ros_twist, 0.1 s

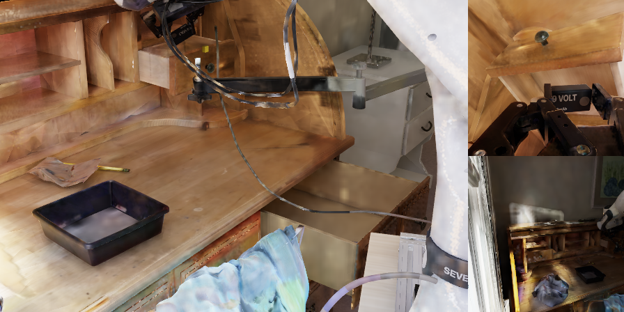R 566 -489 452, 7 -59 -80, 71 59 -38, 48. Camera 108 661 715, 26 -88 -40, -96 -28 0

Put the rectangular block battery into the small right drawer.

twist: {linear: {x: -0.002, y: -0.104, z: -0.067}, angular: {x: -0.04, y: 0.01, z: 0.08}}
gripper: {position: 0.008}
